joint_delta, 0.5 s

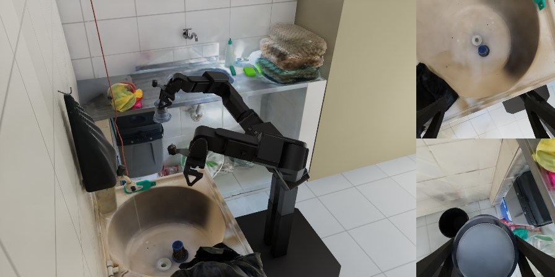R joints -146 71 119 -102 -92 -40 81, 536 -460 146, 57 -16 -81, -24 -97 2, 68. L joints 151 -34 -133 75 134 3 -89, 572 253 234, 21 -9 -97, -40 -91 -1, 99. Torso joints 164. Base. Camera 850 1245 1097, -27 -78 -56, -95 32 0

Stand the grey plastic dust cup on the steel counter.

R487535519536547524516459 L497500498503500498500500 T498 B500500500
